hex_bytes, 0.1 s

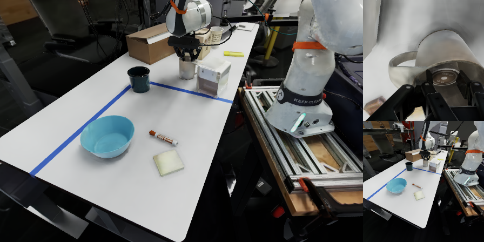R 37 453 943, 7 98 18, -95 1 31, 38. Camera 535, 0 68 74, 100 -1 0

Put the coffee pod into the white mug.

8038077FD8007F480A67B
